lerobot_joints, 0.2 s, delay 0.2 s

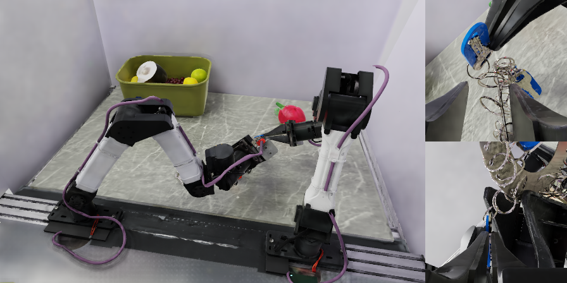R joints -8 106 65 -62 -68 27, 278 -178 154, 3 93 -36, -66 -25 -71, 3. L joints -76 128 59 76 -49 44, 261 -140 130, 89 -44 9, -30 -73 -61, 36. Camera -452 -143 705, 77 14 -62, 17 -98 0
{"right_j1.pos": -7.9, "right_j2.pos": 106.0, "right_j3.pos": 65.2, "right_j4.pos": -62.1, "right_j5.pos": -68.3, "right_j6.pos": 27.0, "right_grip.pos": 4, "left_j1.pos": -75.9, "left_j2.pos": 127.6, "left_j3.pos": 59.5, "left_j4.pos": 75.5, "left_j5.pos": -49.3, "left_j6.pos": 43.7, "left_grip.pos": 42}

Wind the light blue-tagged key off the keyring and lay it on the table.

{"right_j1.pos": -7.9, "right_j2.pos": 106.0, "right_j3.pos": 65.1, "right_j4.pos": -62.1, "right_j5.pos": -68.3, "right_j6.pos": 27.0, "right_grip.pos": 0, "left_j1.pos": -76.0, "left_j2.pos": 128.8, "left_j3.pos": 60.2, "left_j4.pos": 76.9, "left_j5.pos": -49.2, "left_j6.pos": 46.9, "left_grip.pos": 41}
